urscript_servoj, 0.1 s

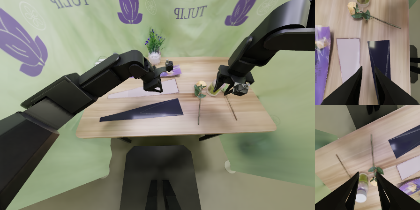R joints -100 51 108 -115 20 78 -29, 450 -253 152, -13 5 -99, 38 93 -1, 40. L joints 50 -26 -59 99 63 -25 -74, 503 -2 111, 4 -52 -85, -100 -8 1, 29. Torso joints 100. Base. Camera 218 19 465, 48 -2 -88, -2 -100 1
servoj([-1.7380, 0.8851, 1.8774, -2.0089, 0.3550, 1.3574, -0.5052]) # right
rq_move(152) # right
servoj([0.8698, -0.4518, -1.0298, 1.7304, 1.0940, -0.4423, -1.2927]) # left
rq_move(181) # left
set_torso([0.100])
set_base([0.000, 0.000, 0.0000])

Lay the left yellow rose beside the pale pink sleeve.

rq_move(154) # right
set_base([0.009, 0.003, -0.0008])
